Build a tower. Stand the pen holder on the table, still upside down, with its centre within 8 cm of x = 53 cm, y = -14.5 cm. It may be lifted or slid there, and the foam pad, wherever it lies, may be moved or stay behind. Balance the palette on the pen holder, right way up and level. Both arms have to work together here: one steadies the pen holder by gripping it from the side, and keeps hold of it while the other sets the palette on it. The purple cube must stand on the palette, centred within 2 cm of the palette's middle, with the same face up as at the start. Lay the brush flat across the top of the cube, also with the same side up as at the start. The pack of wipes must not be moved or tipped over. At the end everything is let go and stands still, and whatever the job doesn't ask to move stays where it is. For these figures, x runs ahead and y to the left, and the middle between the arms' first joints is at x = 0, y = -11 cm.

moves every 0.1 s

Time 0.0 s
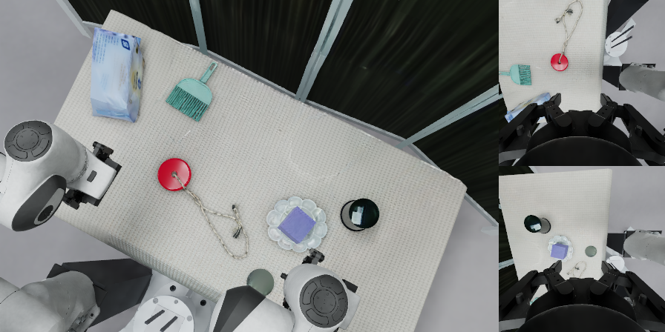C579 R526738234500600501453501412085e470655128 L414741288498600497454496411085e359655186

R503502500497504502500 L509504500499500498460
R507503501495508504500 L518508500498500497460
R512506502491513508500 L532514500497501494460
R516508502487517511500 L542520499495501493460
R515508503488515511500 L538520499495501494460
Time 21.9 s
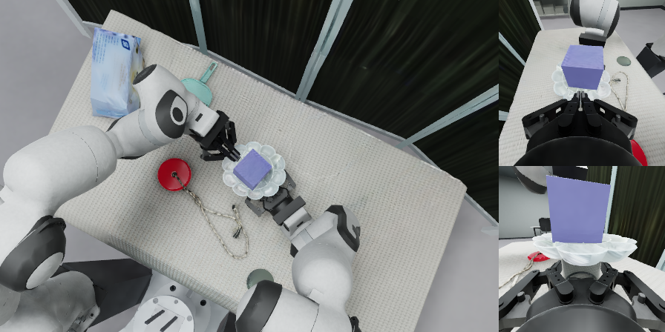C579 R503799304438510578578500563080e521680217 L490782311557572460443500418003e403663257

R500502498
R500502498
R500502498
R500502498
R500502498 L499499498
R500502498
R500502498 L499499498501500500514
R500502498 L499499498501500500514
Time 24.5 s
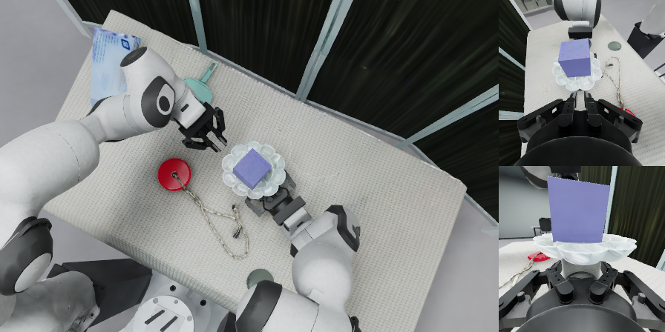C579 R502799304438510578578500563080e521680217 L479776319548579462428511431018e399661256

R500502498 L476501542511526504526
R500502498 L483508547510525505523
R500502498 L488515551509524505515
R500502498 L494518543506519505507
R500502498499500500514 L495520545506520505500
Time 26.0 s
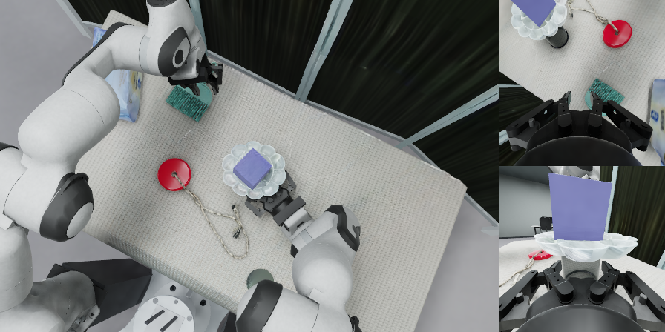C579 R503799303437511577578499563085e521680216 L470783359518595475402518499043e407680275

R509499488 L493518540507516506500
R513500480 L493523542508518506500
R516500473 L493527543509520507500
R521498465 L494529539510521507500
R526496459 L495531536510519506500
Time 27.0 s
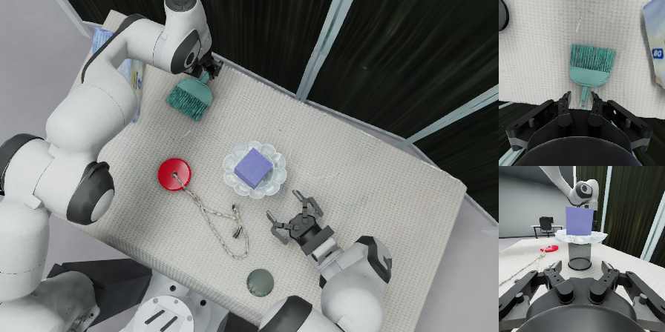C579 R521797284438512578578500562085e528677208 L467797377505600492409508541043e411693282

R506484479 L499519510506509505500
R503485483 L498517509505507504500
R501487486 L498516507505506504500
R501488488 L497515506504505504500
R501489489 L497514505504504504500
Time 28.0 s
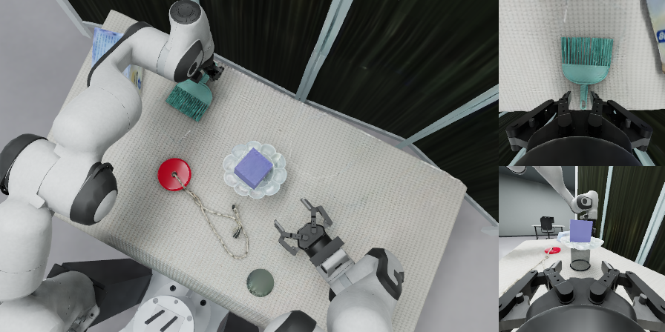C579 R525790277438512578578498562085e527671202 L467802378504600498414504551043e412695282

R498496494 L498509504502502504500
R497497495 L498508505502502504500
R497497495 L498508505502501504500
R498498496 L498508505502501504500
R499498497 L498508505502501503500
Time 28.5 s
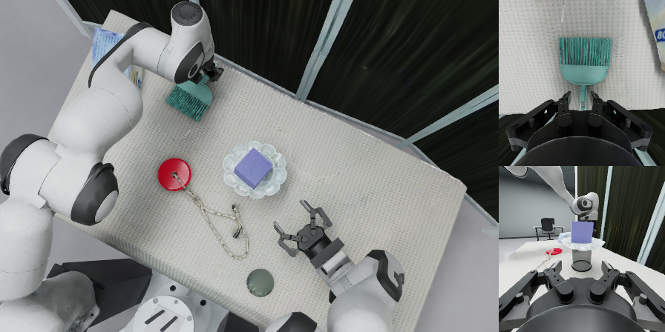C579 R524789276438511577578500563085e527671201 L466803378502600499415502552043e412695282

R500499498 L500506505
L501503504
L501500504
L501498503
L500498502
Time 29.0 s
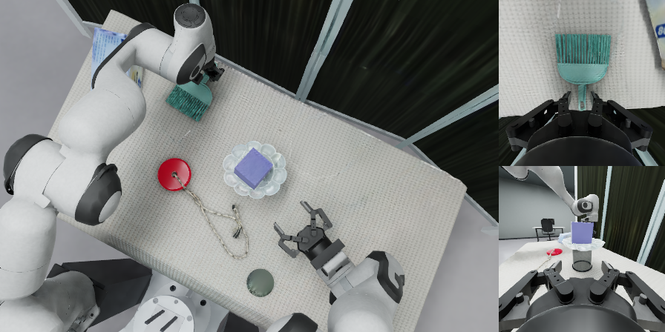C579 R525789276438511577578500563085e527671201 L466805380500600501415500553043e413697282

hold
hold
L499500498
L499500498
L499500498
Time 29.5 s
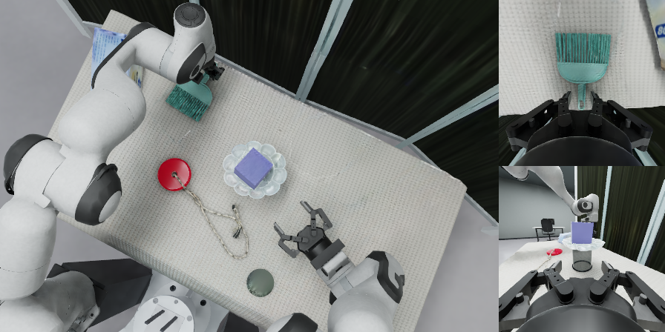C579 R525789276438511577578500563085e527671201 L466804380500600501415500552043e413697282

L499500498
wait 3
L499504498
L499507499
L499507499
L500508500
L500509501500501500500
L501508502
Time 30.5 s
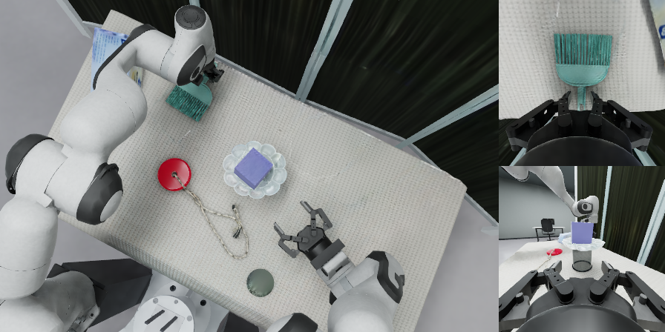C579 R525789276438511577578500563085e527671201 L466807379499600500415500552043e413698282

L501508503
L502509503
L503508504
L503506505
L504503506
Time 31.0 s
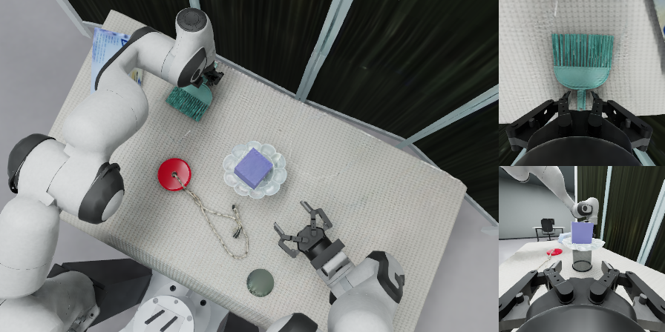C579 R525789276438511577578500563085e527671201 L465810378499600499415499553043e414699283

L504501506
L504500506
L503501505
L502501503
L501501501
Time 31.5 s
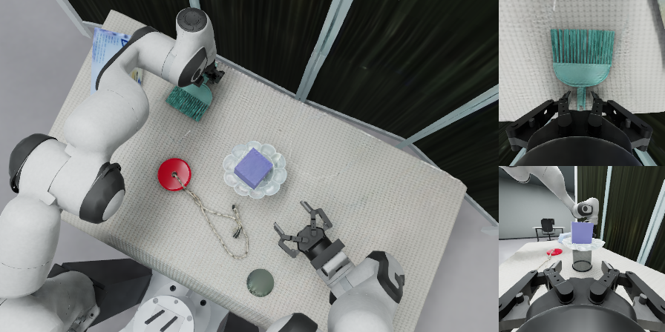C579 R525789276438511577578500563085e527671201 L466810380499600500415499553043e414700283

L501501500
hold
hold
hold
L500500500499501500460
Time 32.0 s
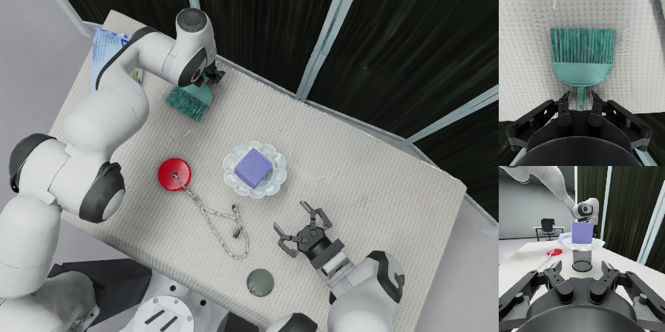C579 R524789276438511577578500563085e527671201 L466810380500600500415500553041e414700283

L500500500499501500460
L500500500499501500460
L499500499499501500469
L499500498499500500478
L499500498499500501482
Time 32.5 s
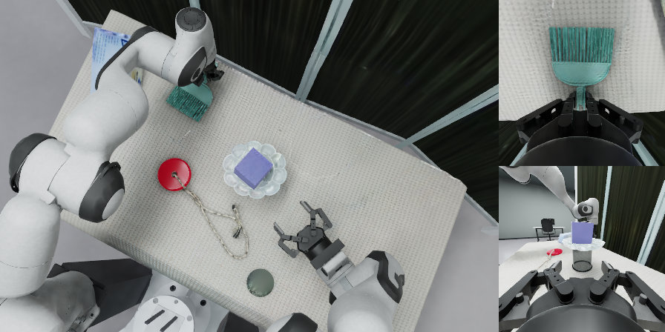C579 R524789276438511577578500563085e527671201 L466810380500600501415500553019e413700283

L499500498499500501482
L499500498499500501482
L499500498
L499500498
hold
hold
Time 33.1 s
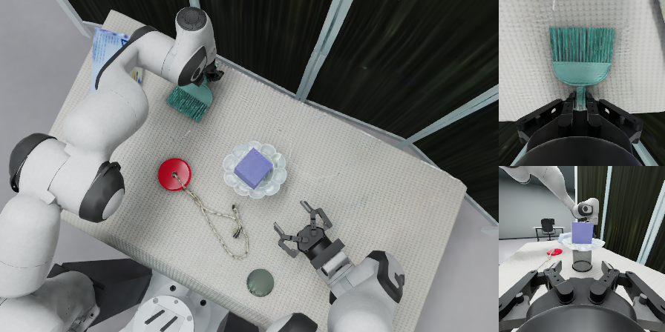C579 R524789276438511577578500563085e527671201 L466810380500600500415500553019e413700283

L500487499
L500475499
L501456499
L501440497
L502423494
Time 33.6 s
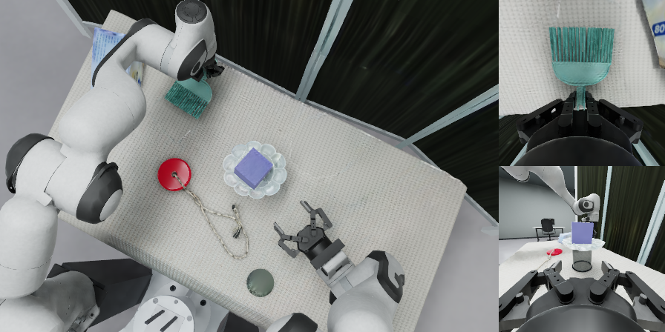C579 R524789276438511577578500563085e527671201 L467801381500600499416500554019e413697282

L502414492
L502410489
L502411487
L507416480
L512421474
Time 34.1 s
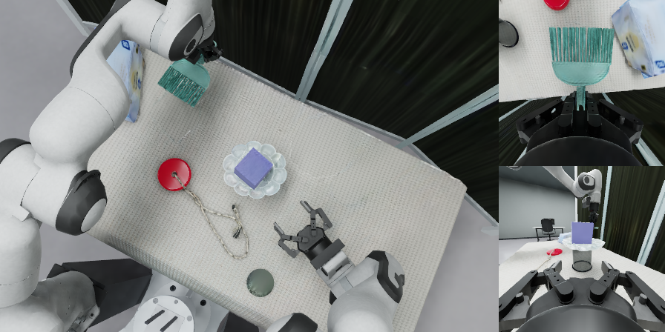C579 R524789276438511577578500563085e527671201 L469770379500600499416500555019e410685276

L518438467
L522454462501497500490
L524466459501497501490
L516480465501497501490
L515489462500497501490
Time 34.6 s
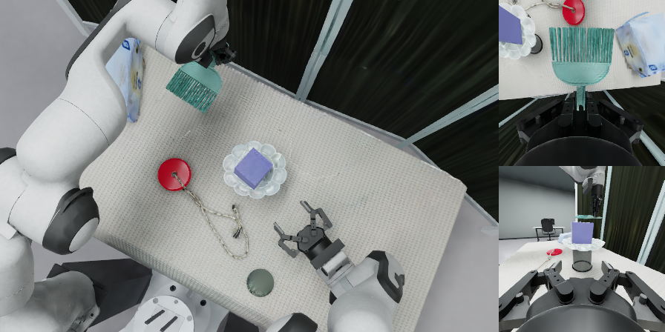C579 R524789276438511577578500563085e527671201 L478755368500600500416500555019e411677270

L515494460500497501490
L518496455500497501490
L515495462501497500490
L517496460502497500490
L518497460502497499490
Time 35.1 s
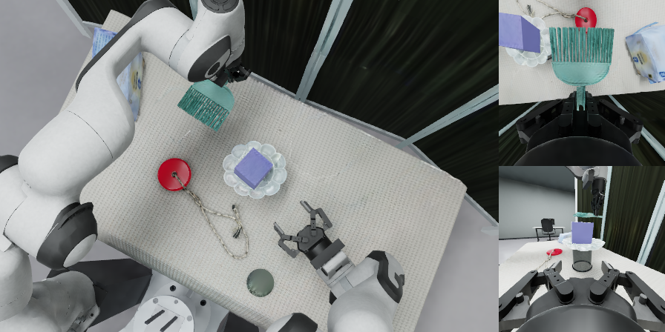C579 R524789276438511577578500563085e527671201 L486754356499600498416500555019e412673265

L521499457503497499490
L516500464503497499490
L517500463503497499490
L518500462503497499490
L521501459503497499490
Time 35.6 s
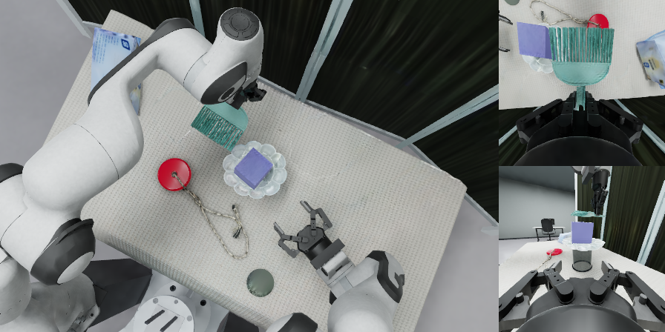C579 R524789276438511577578500563085e527671201 L494755345498600498416500554019e414671260

L516500465503498499490
L517500464503498499490
L518500463503497498490
L521500460503497498490
L516500466503497498490
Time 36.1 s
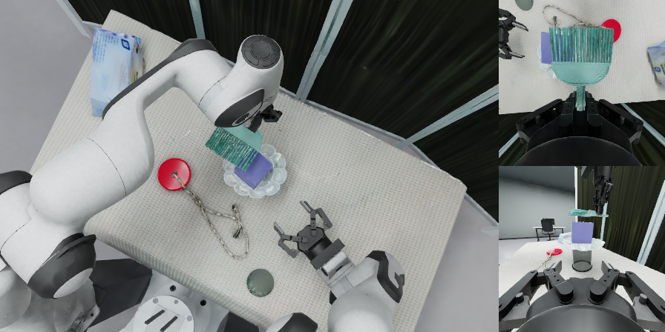C579 R524789276438511577578500563085e527671201 L503756333498600498416499554019e415669256

L516500465503497498490
L515500467503497498490
L514500469503497498490
L510499474503497499490
L507502479503497499490
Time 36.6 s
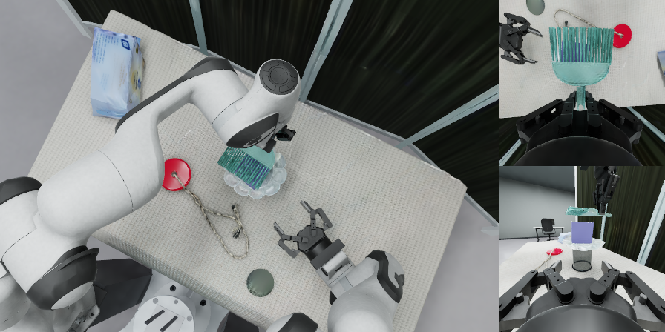C579 R524789276438511577578500563085e527671201 L511758321498600498416499554019e417668253

L505504483503497498490
L502504487503498498490
L500507490503498498490
L498508493503498498490
L498508494502497498490
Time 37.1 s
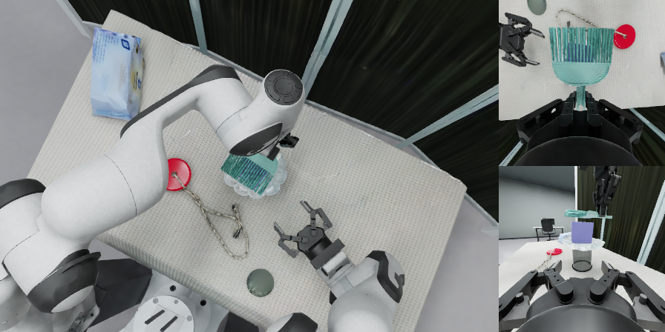C579 R524789276438511577578500563085e527671201 L512760318498600499416499554019e418668252

L498509495502497498490
L499509495502497498490
L499510496502497498490
L500509496502498498490
L500506497502498498490
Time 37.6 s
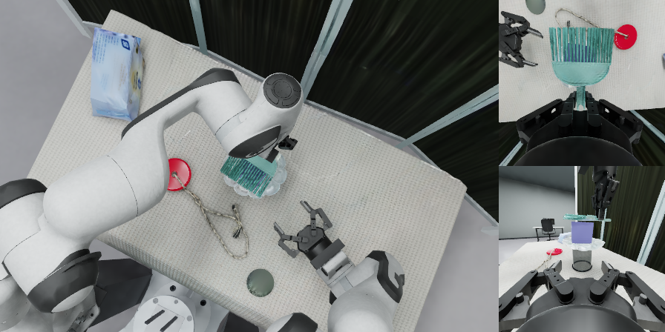C579 R524789276438511577578500563085e527671201 L512763318497600499416499554019e418668252

L501504497503498498490
L501503498503498498490
L501502498503498498490
L501502497502497498490
L500501496502498498490
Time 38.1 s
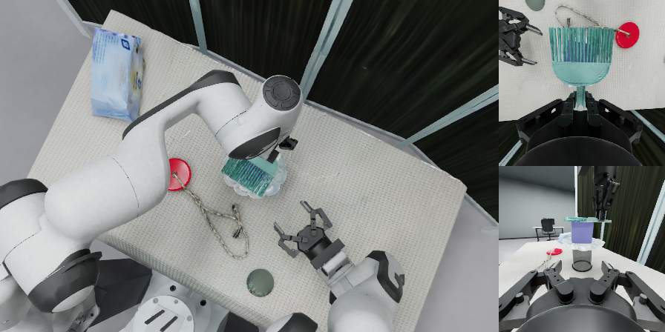C579 R524789276438511577578500563085e527671201 L513764318499600500415499553019e418668252

L498499496
L497497497
L497497498
L497497499
L498499500
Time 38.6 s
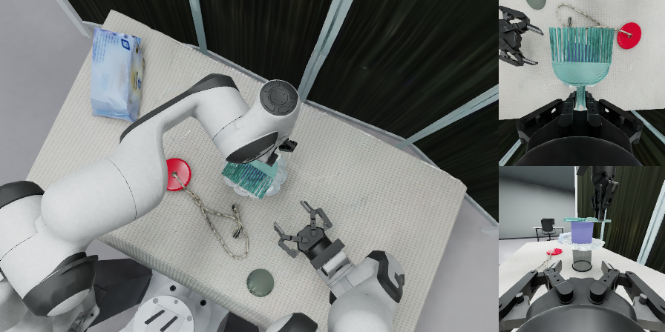C579 R524789276438511577578500563085e527671201 L512764317500600501415499553019e417667251

hold
hold
hold
hold
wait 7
L502500501500500500524
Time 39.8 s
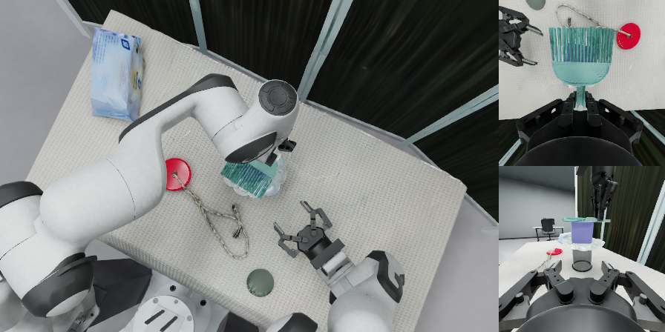C579 R524789276438511577578500563085e527671201 L512764317500600501415499552019e417667251

L502500501500500500524
L502500501500500500524
L502500501500500500516
L501500501500500500508
hold
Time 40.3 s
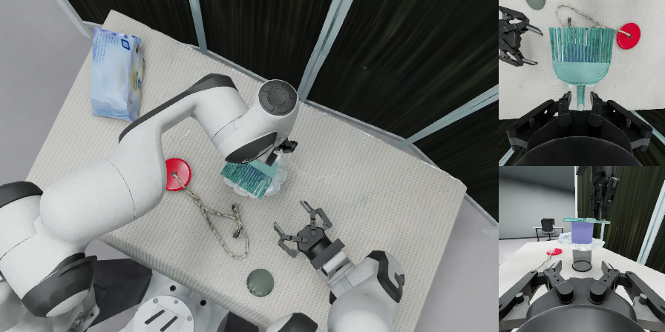C579 R524789276438511577578500563085e527671201 L512764317500600501415499552043e417667251

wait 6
L501491500
L501481500
L501470501
L500463501
L501454505498500502540
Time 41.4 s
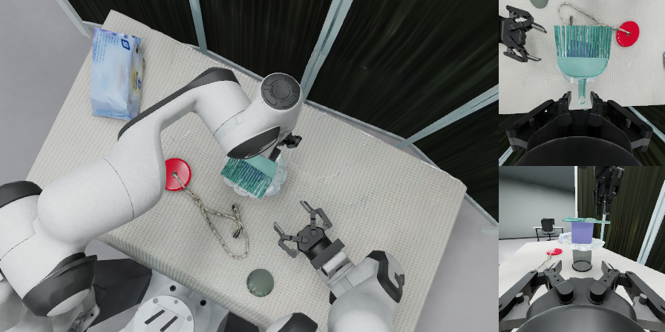C579 R524789276438511577578500563085e527671201 L514757319501600502415500552044e417667251

L502447508498500502540
L503450509498501501539
L503457509499501501531
L501475506498501501522
L500489503498502502514
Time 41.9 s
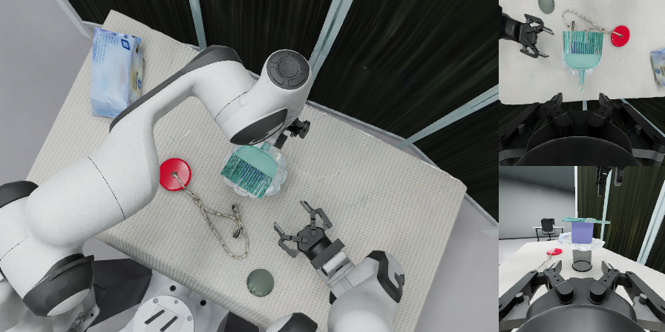C579 R524789276438511577578500563085e527671201 L516741322501600503414499551082e417667251

L499498501498502502505
L498502500498502502500
L497501499498502502500
L497499498498502501500
L497497498
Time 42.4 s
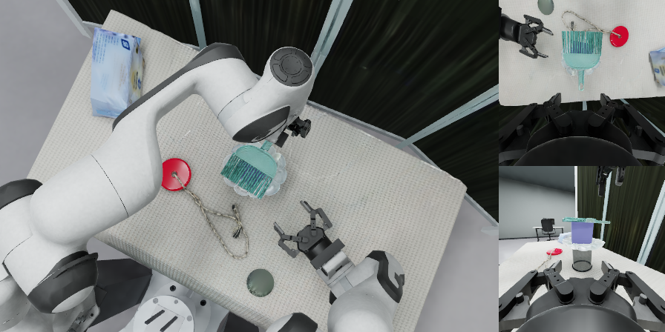C579 R524789276438511577578500563085e527671201 L516742323500600502415499552085e418668252

L498497499
L498498499
hold
hold
L500500497
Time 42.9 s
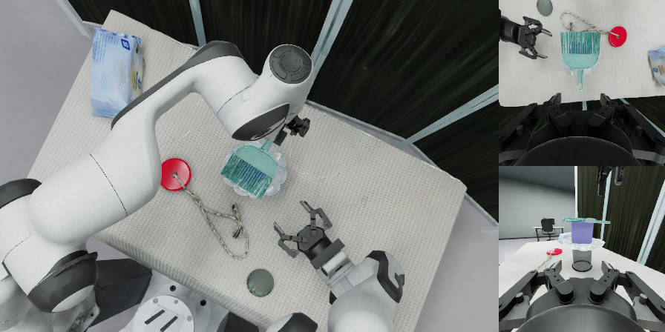C579 R524789276438511577578500563085e527671201 L515741323499600502415498553085e418668252

L501500497
L501500497
L500500498
hold
hold
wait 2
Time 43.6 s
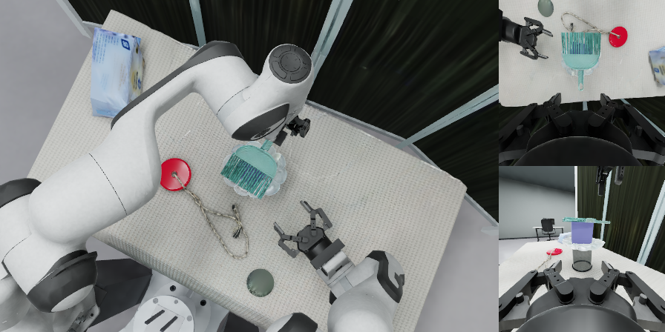C579 R524789276438511577578500563085e527671201 L515741323500600501415499553085e418668252

hold
hold
hold
hold
hold
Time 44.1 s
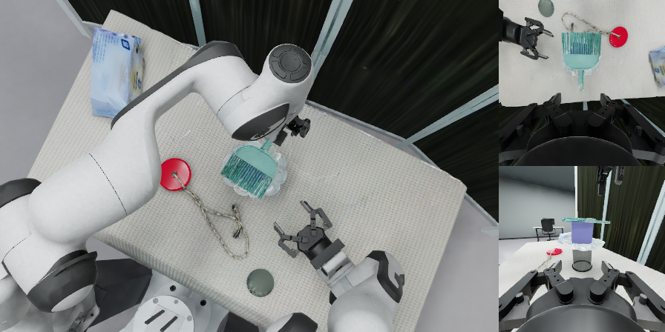C579 R524789276438511577578500563085e527671201 L515741323500600501415499553085e418668252

hold
hold
hold
hold
hold
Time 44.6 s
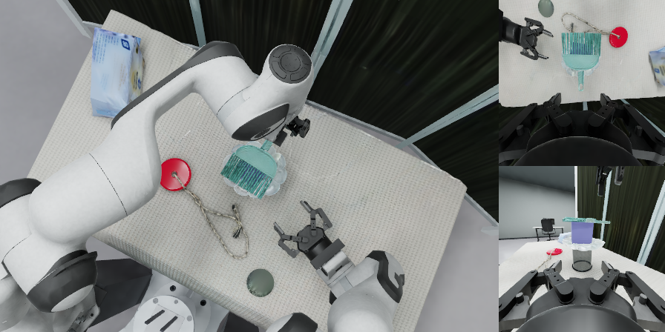C579 R524789276438511577578500563085e527671201 L515741323500600501415499553085e418668252

hold
hold
hold
hold
hold
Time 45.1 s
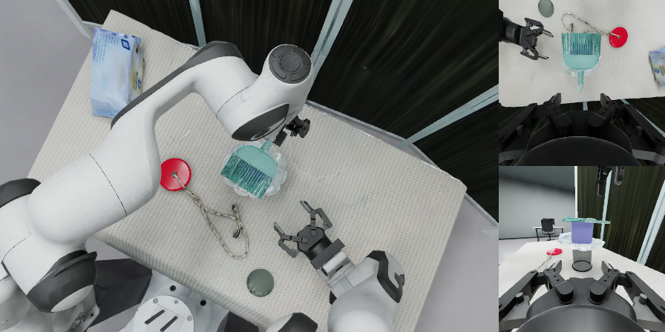C579 R524789276438511577578500563085e527671201 L515741323500600501415499553085e418668252

done
